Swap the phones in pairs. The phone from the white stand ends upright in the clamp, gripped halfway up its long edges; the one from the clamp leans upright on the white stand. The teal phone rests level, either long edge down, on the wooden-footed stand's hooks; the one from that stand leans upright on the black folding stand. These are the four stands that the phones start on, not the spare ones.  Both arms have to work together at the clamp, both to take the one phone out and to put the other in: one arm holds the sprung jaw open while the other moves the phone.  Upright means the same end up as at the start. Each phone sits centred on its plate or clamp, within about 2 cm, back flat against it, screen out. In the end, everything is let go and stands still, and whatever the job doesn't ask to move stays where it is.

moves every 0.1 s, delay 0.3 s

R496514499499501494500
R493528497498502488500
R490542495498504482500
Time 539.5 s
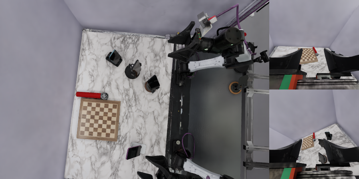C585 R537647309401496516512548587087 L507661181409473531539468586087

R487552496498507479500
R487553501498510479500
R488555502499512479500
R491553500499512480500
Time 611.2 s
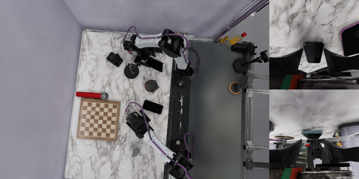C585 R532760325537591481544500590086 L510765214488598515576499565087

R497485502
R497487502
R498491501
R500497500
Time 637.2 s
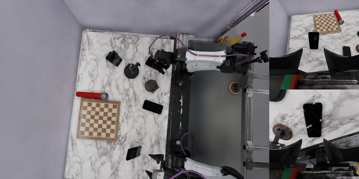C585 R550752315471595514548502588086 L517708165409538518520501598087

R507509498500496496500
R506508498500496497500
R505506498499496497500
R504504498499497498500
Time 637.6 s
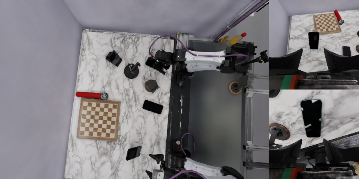C585 R552754315473595514547501588086 L517708165409538518520501598087

R503503498499497498500
R503502498499497498500
R503502498499497498500
R503502498499497498500
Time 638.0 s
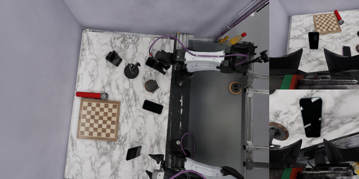C585 R552755315473595514546500589086 L517708165409538518520501598087

R503502498
R502502498
R501501498
R501500498
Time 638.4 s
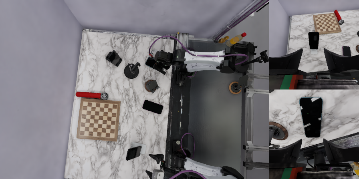C585 R552756315474596513545500589086 L517708165409538518520501598087

hold
hold
hold
R500506500
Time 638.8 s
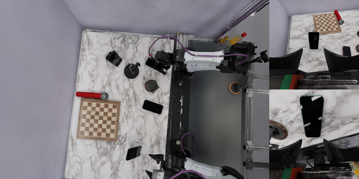C585 R553756315474596512544500590086 L517708165409538518520501598087

R500512501501501500500
R499518501
R497517502
R493514503502501503500
R491508503502501504500
R491506503502501504500
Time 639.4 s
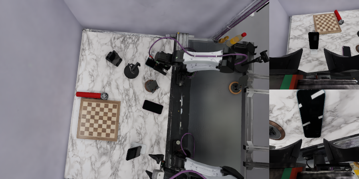C585 R555760314477597512543500590086 L517708165409538518520501598087

R492506503502501503500
R493508503502501503500
R495507503502501502500
R494506503502501502500
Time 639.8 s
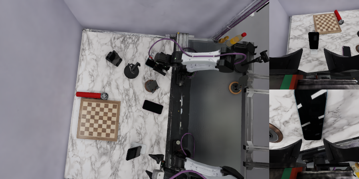C585 R554763314476596512543500590086 L517708165409538518520501598087

R494505504502501503500
R494504504502501503500
R494504504502501502500
R494504503502501502500
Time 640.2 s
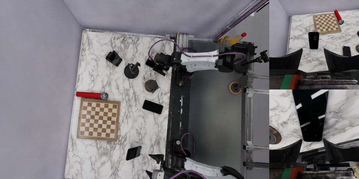C585 R554765314476596512543500590086 L517708165409538518520501598087

R494504503502501502500
R494504503502501502500
R494504503502501502500
R494504503502501502500
R494504503502501502500
R494504504502501502500
R494504504502501502500
R494504503502501502500
R494504503502501502500
R494504503502501502500
R494503504502501502500
R493501504502501502500
R492499504503501502500
R491497504503501502500
R491498505503501502500
R491498505503502503500
R491498505503502503500
R491498505503502503500
R491498505503502503460
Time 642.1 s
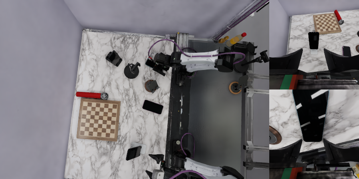C585 R554765314477597511543500590086 L517708165409538518520501598087

R492498505503502503460
R493498505503502502460
R494498505503501502460
R494498504503501502460
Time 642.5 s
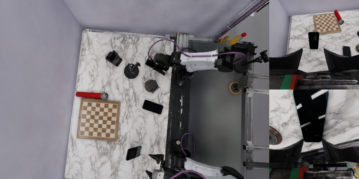C585 R553765314476596512544500590071 L517708165409538518520501598087

R494498504503501502460
R495498504503501502490
R495498504502501502490
R495487504
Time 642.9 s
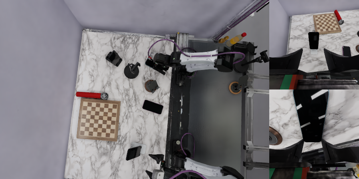C585 R553765315476596512544500590071 L517708165409538518520501598087

R496477503
R497464501504497502490
R500455497505493501490
R506453493509487500490
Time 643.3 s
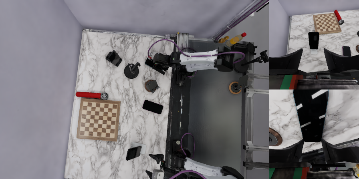C585 R552764316476596515545497589071 L517708165409538518520501598087

R512456490511484497490
R516460490514482495490
R518461492516482495490
R517461494517483496490
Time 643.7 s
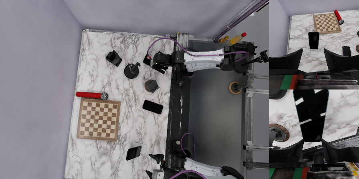C585 R548750314468593520535492593071 L517708165409538518520501598087

R516461496518484498490
R514462497519484498490
R512464498520485499490
R509467498520486500490
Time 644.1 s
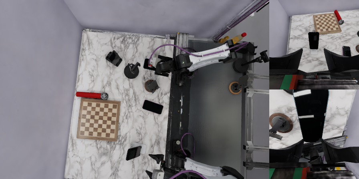C585 R549739309463589526513477597071 L517708165409538518520501598087

R506469498521486501490
R504473496522486502490
R501475494522486503490
R498478492523487505490
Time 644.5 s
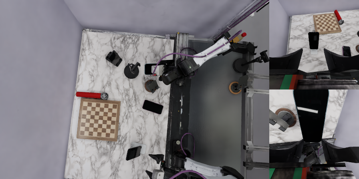C585 R549730304454583530494463593071 L517708165409538518520501598087

R496481490523487506490
R495486488524487508490
R494489486523487508490
R494494486524488509490
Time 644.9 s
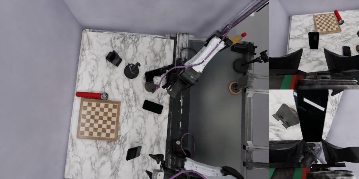C585 R548726297447577535479448583071 L517708165409538518520501598087

R494498486524488509490
R495505488525488509490
R496510491526489508490
R496515498522491507490
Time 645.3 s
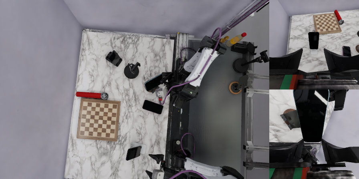C585 R546728288437567540470432566071 L517708165409538518520501598087

R497516504518494506490
R497508509512496505490
R497504509508497505490
R497503509507498504490
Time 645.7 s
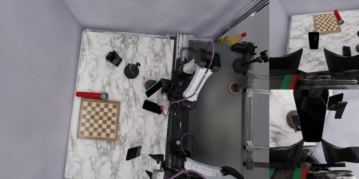C585 R546735281430555545466418547071 L517708165409538518520501598087

R498503510507498503490
R499502510508498502490
R499500510507498502490
R499499510508498502490
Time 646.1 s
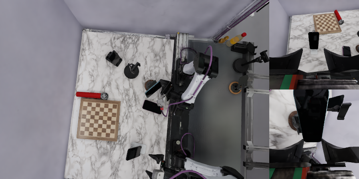C585 R545741281428552546468416544071 L517708165409538518520501598087

R499499511508498501490
R499499511508498501490
R500497512508499501490
R500494512508499501490
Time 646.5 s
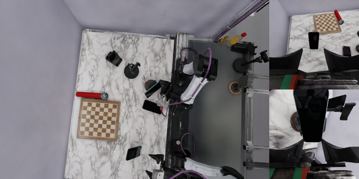C585 R545745281427552545468416545071 L517708165409538518520501598087

R500493512508499500490
R501493512507499500490
R501493511507499500490
R501493511507499500490
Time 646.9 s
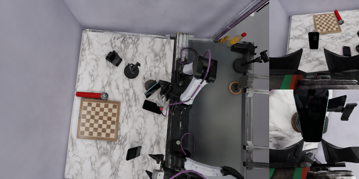C585 R545746281427551545469416544071 L517708165409538518520501598087

R501492510507499500490
R501492509506499500490
R500492508505499500490
R500494506504499500490
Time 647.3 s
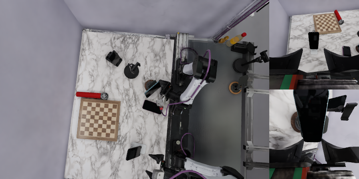C585 R545746282427550546469415543071 L517708165409538518520501598087

R500496503
R500497501
hold
hold
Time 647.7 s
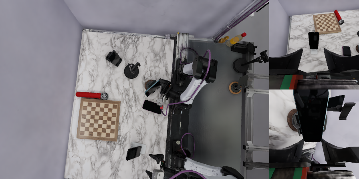C585 R545744284426548548468413538071 L517708165409538518520501598087

hold
hold
hold
hold
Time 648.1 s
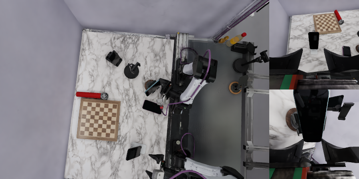C585 R545744284426548548468413538071 L517708165409538518520501598087

hold
R499502502500502499490
R499504505501503497490
R499507506501504496490
R500510506501504496490
R500510505500504496490
R502513502500503496490
R503514499500503497490
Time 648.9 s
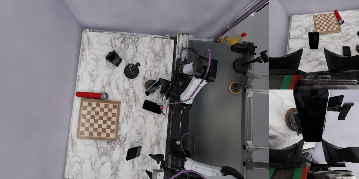C585 R545744285427548549468413537071 L517708165409538518520501598087

R504516498499503497490
R505516498499503497490
R505514499498503497490
R505513500498503497490
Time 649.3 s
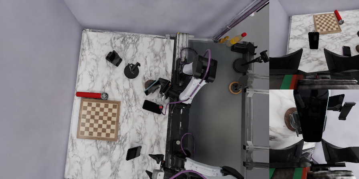C585 R544745285427548549468413537071 L517708165409538518520501598087

R505512500499503497490
R505511500499503497490
R505511501499503497490
R505511501499503497490
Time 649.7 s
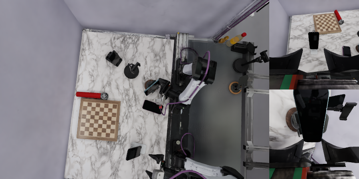C585 R544746285427548549468413537071 L517708165409538518520501598087

R504510501499503497490
R504507501499503497490
R502504501
R502503501
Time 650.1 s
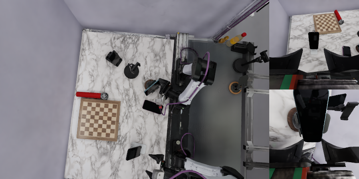C585 R545747284428548550467413537071 L517708165409538518520501598087

R502503501
R502503500
R502503500
R502503500
R502503500
R502502500
R502502500
R502502500
R502502500
R502502500
R501502500
R501502500
R501502500
R501502500
R501502500
R501501500
R501501500500500499517
R501501500500500499517
R501501500500500499516
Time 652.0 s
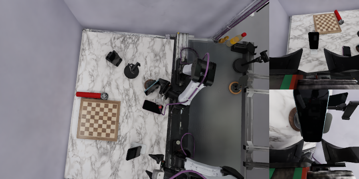C585 R545748284429548550468413537071 L517708165409538518520501598087

R496495499500498504500
R494494498500498505500
R494494498500498505500
R494494498500498505500
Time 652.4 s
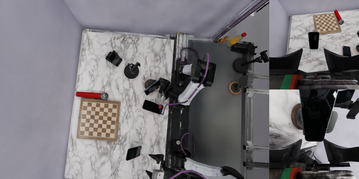C585 R547750285433553552464415539087 L517708165409538518520501598087

R494494498500498505500
R495494498500498505500
R498492495500498504500
R502489492500498503500
R509484484500500502500
R516479477500501501500
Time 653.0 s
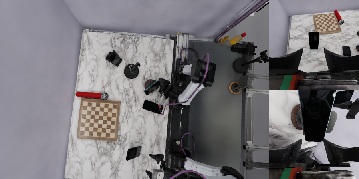C585 R547749285432552552465415539087 L517708165409538518520501598087

R514482476498507497500
R511488482496513493500
R505495487494518490500
R502499489492520488500
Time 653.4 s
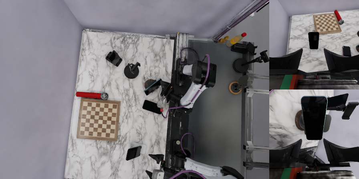C585 R548746277429551548468416543087 L517708165409538518520501598087

R499502488491521486500
R499504485490520485500
R498505483489519485500
R498506482488518484500
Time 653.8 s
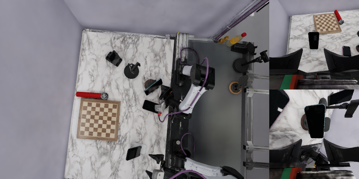C585 R546744269440562552472424559087 L517708165409538518520501598087

R497507481487517483500
R496507480486517483500
R494508479486516483500
R494508478485515482500
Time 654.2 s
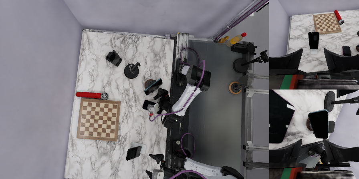C585 R542745263457574551479437575087 L517708165409538518520501598087

R493509478484514482500
R492509477483513482500
R491509477482512483500
R489510476481512483500
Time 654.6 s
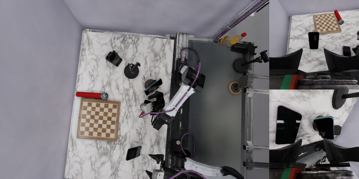C585 R538747257472584546487450585087 L517708165409538518520501598087

R489510477480512483500
R489510477480513483500
R489510478480513483500
R490509479480513483500
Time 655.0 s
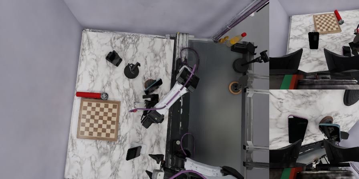C585 R531749252490594533498467594087 L517708165409538518520501598087

R496506482484508487500
R497506484484508487500
R498505485485508488500
R497505485486508488500
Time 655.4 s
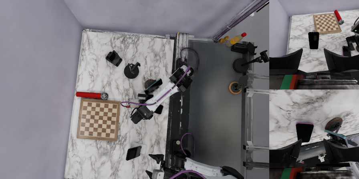C585 R526752249504598520509480598087 L517708165409538518520501598087

R496505487487509488500
R496504488487509488500
R497504488486510488500
R499502489489508491500
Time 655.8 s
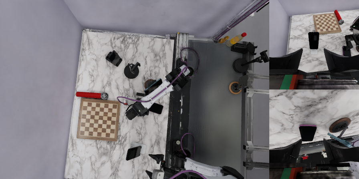C585 R525754247514599509517489598087 L517708165409538518520501598087

R499502490489509490500
R499503490488510489500
R500502490490508490500
R500501491492506492500
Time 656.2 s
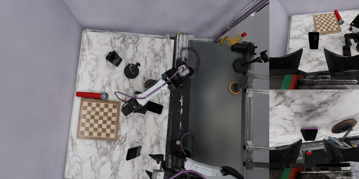C585 R522756247522598500525494597087 L517708165409538518520501598087

R502498490494503495500
R503497490494501496500
R503497491494501497500
R503497491495501497500
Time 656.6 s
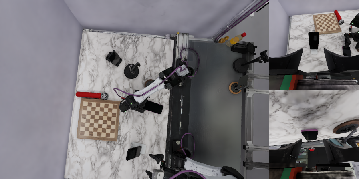C585 R521757247527596494532497595087 L517708165409538518520501598087

R502498492496500497500
R501498495497500498500
R501500498
R503500501
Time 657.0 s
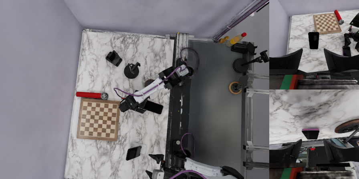C585 R522757246528595491533499594087 L517708165409538518520501598087

R503500502
R502501502
R502501503
R502501502
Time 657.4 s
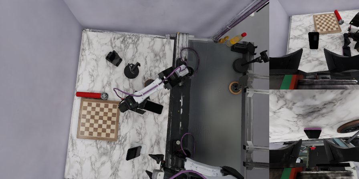C585 R522756245529595488534501594087 L517708165409538518520501598087

R502501502
R502501502
R502501502
R502501502
R503507502
R504512501502499499500
R503516500
R499518497502500501500
R498517496
R497513495500500503500
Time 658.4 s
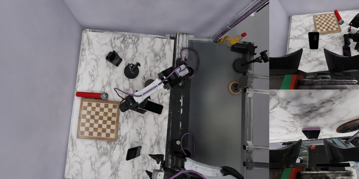C585 R523758246532594490534499594087 L517708165409538518520501598087

R497511495500499503500
R496511495500500503500
R496512496
R497513496
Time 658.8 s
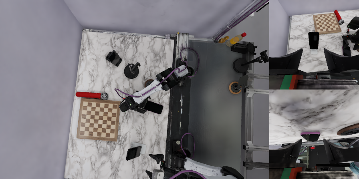C585 R524761246533594490533498594087 L517708165409538518520501598087

R497512497
R497510497
R497507497
R498505497
